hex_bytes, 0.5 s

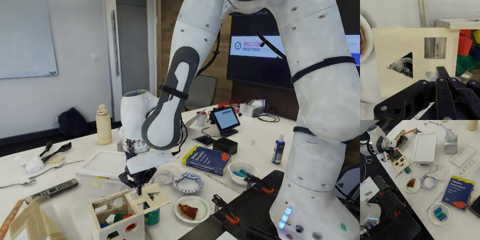R -124 479 588, 0 100 0, -84 0 -54, 0. Camera 653, 1 34 94, 100 -3 0

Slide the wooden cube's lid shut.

7FE80180C800800800FFF
